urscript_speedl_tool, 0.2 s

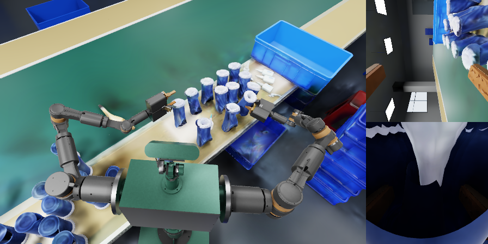R 413 974 799, -82 1 58, 57 4 82, 56. L -35 812 692, 78 1 63, 0 100 -1, 72. Camera 1101, 2 83 55, 100 -2 0

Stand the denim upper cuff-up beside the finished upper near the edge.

speedl(in_tool([-0.007, 0.008, 0.005, 0.00, 0.01, -0.01]), a=5) # right
rq_move(150) # right
speedl(in_tool([0.000, 0.000, 0.000, 0.00, 0.00, 0.00]), a=5) # left
rq_move(0) # left
